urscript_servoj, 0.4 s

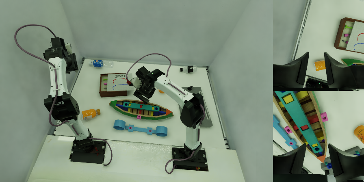R joints 44 113 106 -69 -2 -21, 293 -28 149, 13 20 -97, 91 -42 4, 57. L joints 20 98 111 -68 0 0, 375 443 276, 53 19 -83, 34 -94 0, 39. Camera -195 21 944, 56 2 -83, 7 -100 2
servoj([0.7687, 1.9730, 1.8472, -1.2060, -0.0422, -0.3690]) # right
rq_move(90) # right
servoj([0.3496, 1.7166, 1.9421, -1.1913, 0.0051, 0.0021]) # left
rq_move(141) # left

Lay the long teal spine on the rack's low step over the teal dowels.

servoj([0.8558, 2.0249, 1.8458, -1.1798, -0.1406, -0.5947]) # right
rq_move(88) # right
rq_move(140) # left
